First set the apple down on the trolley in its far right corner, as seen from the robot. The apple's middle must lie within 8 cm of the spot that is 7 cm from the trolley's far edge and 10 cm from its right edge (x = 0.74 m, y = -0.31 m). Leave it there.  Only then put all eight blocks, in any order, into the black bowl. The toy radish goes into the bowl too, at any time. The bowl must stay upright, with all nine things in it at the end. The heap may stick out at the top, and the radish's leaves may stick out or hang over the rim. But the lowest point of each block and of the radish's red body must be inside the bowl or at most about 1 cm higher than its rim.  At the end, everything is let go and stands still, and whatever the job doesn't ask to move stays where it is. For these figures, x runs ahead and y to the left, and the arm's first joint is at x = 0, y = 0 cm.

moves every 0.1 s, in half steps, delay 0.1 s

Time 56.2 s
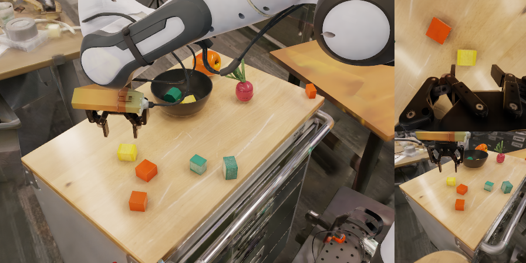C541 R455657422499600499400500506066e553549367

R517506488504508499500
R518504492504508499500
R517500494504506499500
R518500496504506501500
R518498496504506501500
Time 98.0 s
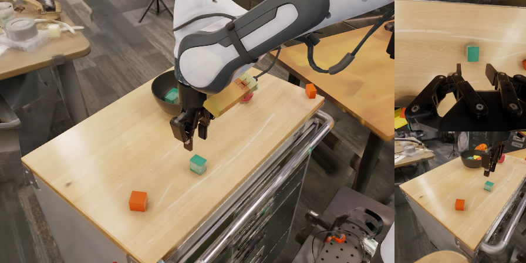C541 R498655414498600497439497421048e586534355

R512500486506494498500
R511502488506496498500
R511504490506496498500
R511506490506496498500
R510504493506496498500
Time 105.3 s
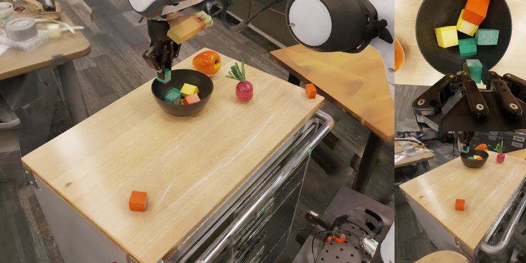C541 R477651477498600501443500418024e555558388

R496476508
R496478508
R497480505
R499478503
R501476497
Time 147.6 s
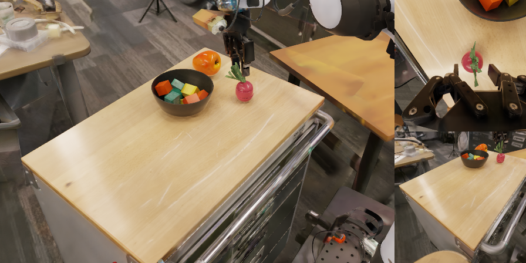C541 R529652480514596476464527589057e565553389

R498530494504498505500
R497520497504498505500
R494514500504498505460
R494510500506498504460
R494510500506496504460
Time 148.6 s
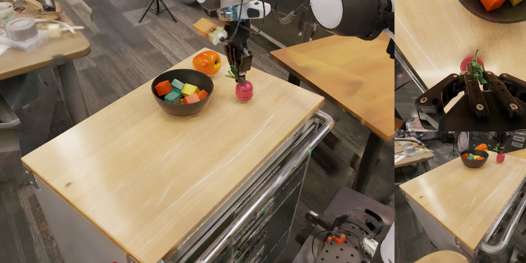C541 R529657480512597478463525590014e565553389

R499496498500500500485
hold
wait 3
R503484501
R503468501
R496432501
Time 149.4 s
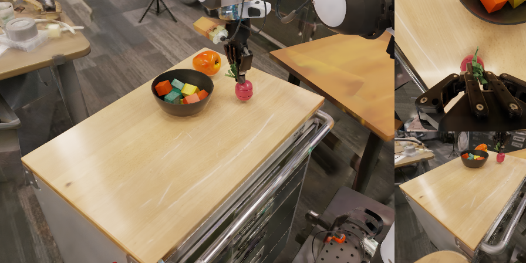C541 R529656479512597479463524590014e566552388

R493400498
R470376493
R451366491
R431392487498502494490
R420422486498502492490
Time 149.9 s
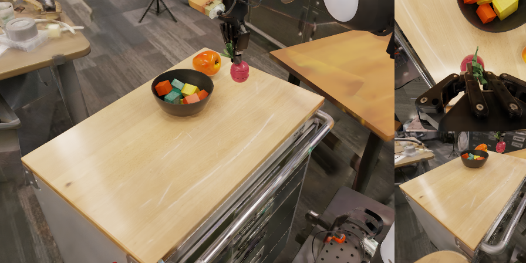C541 R524639478509597479461523589014e568549385

R414448488498502492490
R440474496498502492490
R435492500498504492490
R427502501498504492490
R413504497498506492490
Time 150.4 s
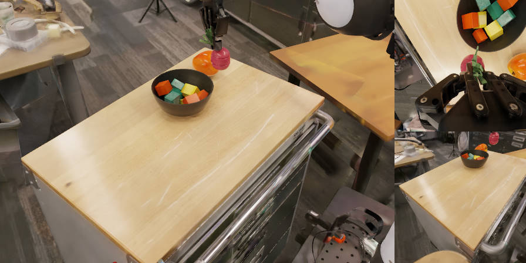C541 R510629475510597480460522589014e564551385

R408510494498504492490
R412516495496504495490
R423518497496504495490
R446516501496504495490
R456516501498504494490
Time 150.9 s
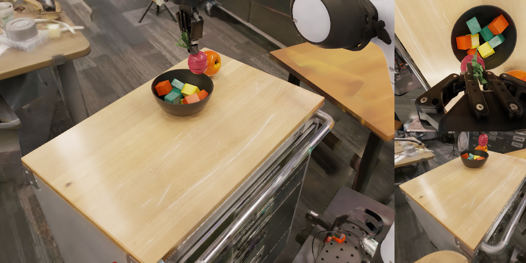C541 R496631473510597480460523589014e558557388

R465516501498504494490
R468514498496504495490
R470514497496504495490
R472514498496504495490
R479510499498504494490
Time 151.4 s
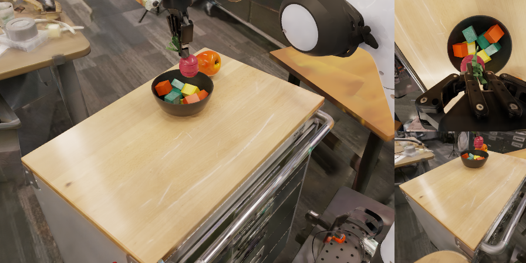C541 R490633473510597480460523589014e554561390

R480512498498504494490
R482516497496504495490
R482518497496504495490
R486516496497506497490
R489510497499506496490
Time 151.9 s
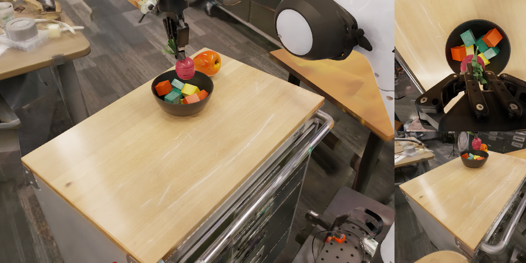C541 R488635473511597479461523589014e553562391

R491506499499504496490
R491504499
R491504499
R491504499
R491504499
R496504499
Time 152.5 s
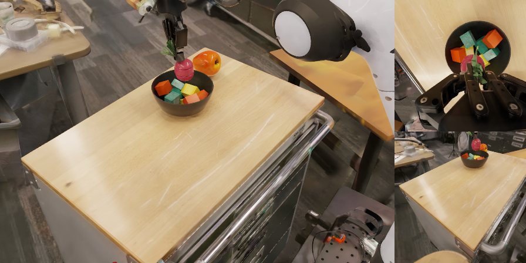C541 R487635472511597479462524589014e552563391

hold
hold
hold
hold
hold
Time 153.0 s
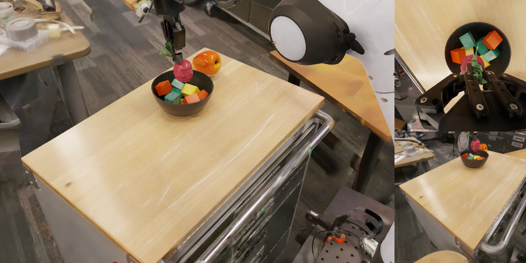C541 R487636472512597479463524590014e551565392

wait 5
R502514499
R502528499
R502546499
R500560500
R497558503
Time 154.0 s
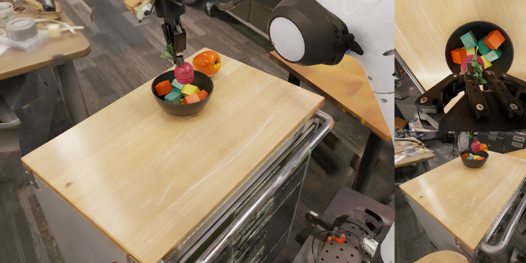C541 R487639472513597477463526589014e551565392

R497550503
R497540505
R497532505
R496522506
R495516504
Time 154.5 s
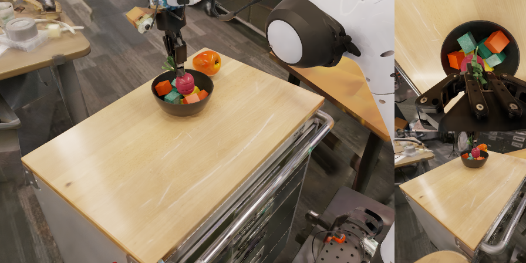C541 R488646472514596477464526589014e550566392

R495512504503498503536
R495510504503498503536
R496508506503498503535
R496508506503498503526
R497508503503498503517
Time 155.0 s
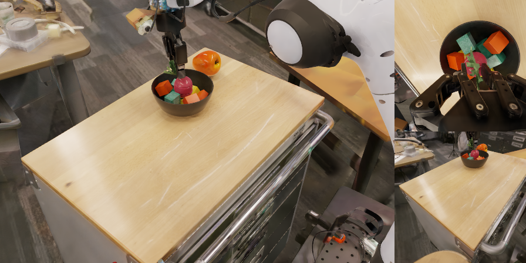C541 R487647472513597477464526590037e550566392

R498506501501498504508
hold
R501496497
R501494497
R501492497
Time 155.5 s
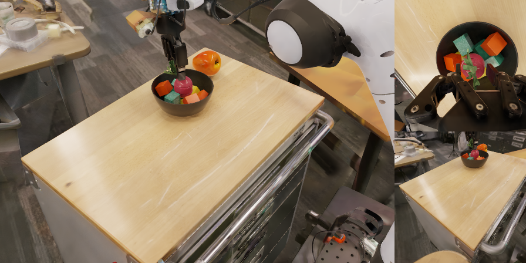C541 R487649473512597479463525590050e550566392

R501494497
R501496497
hold
R499484503
R496466508
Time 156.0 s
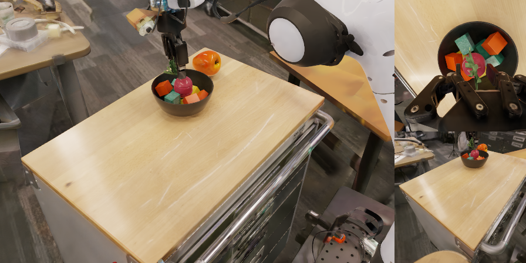C541 R487648472512597478463524590050e551565392

R492426515499500498537
R490392522499500498537
R505380503499500498534
R520386483499502496525
R534416462496502495516
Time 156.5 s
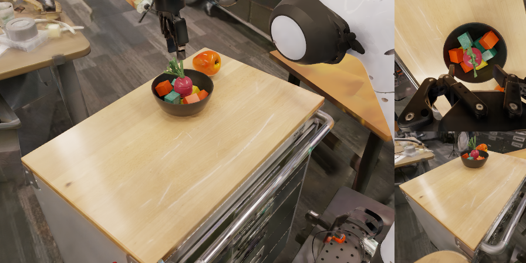C541 R486633473510597480462523589075e552564392

R545436450498502494507
R542460455498502494500
R538478460499502492500
R533490472501502491500
R528498483501502491500
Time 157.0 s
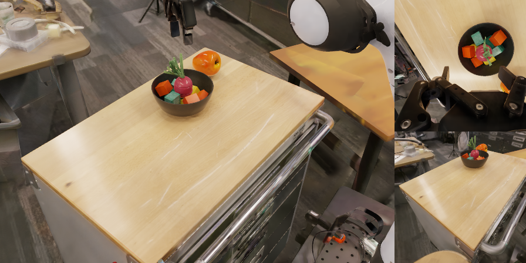C541 R490622466508597477461524589087e557556387

R523502493503502491500
R517502501504502492500
R512502505506502492500
R511502507506502492500
R509500508506502492500
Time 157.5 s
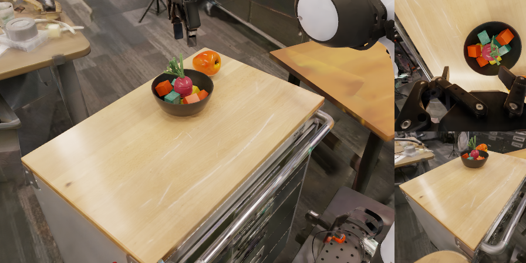C541 R492621464509597476461526588087e558554385

R509500510506502492500
R507500508506502494500
R504500505505502496500
hold
hold
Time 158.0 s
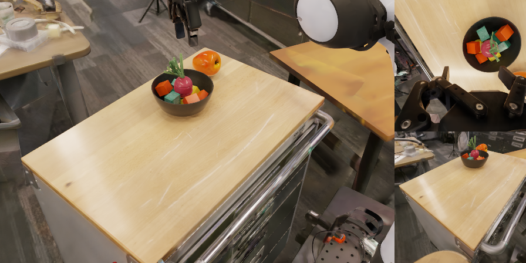C541 R493622465512597479462524589087e558554384

hold
hold
hold
hold
hold
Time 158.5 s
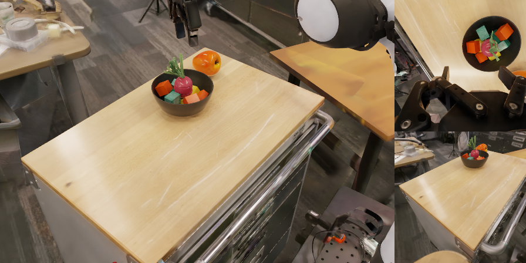C541 R494622465512597479463524590087e558554384

hold
hold
hold
hold
hold
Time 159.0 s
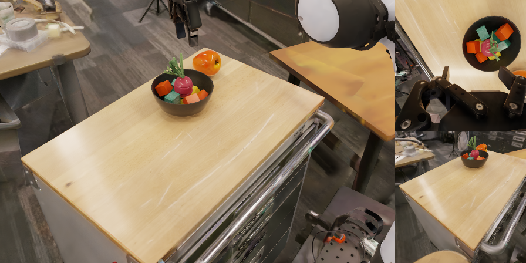C541 R494622465512597479463524590087e558554384

hold
hold
hold
hold
hold
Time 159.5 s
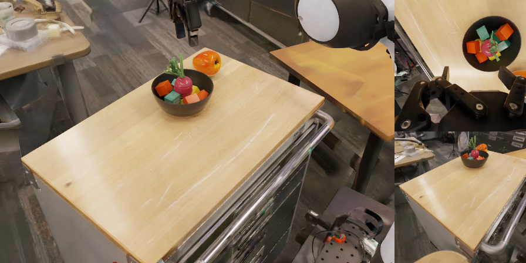C541 R494622465512597479463524590087e558554384

hold
hold
hold
hold
hold
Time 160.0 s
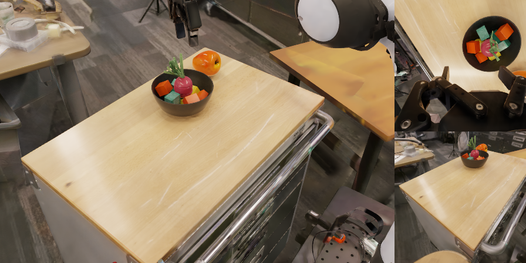C541 R494622465512597479463524590087e558554384

done
